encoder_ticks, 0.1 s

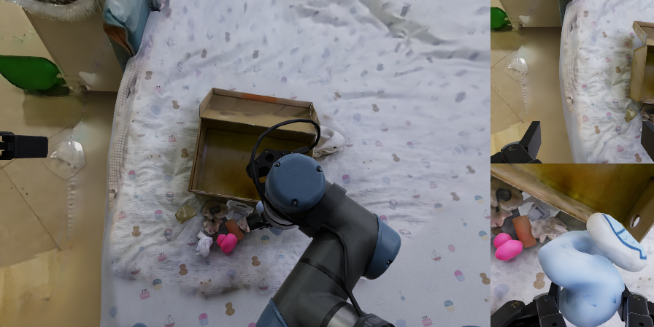R joints -35 -84 -125 -54 81 32, 386 -51 176, 19 -1 -98, 36 -93 8, 48. L joints -46 -53 -110 -85 69 39, 377 349 460, 50 -1 -86, 0 -100 1, 88. Camera 118 9 921, 47 2 -88, 5 -100 0
1646,1087,625,1428,2971,2413,48,1524,1444,798,1086,2838,2494,88

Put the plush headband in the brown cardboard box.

1639,1093,643,1435,2940,2289,9,1524,1444,798,1086,2838,2494,88
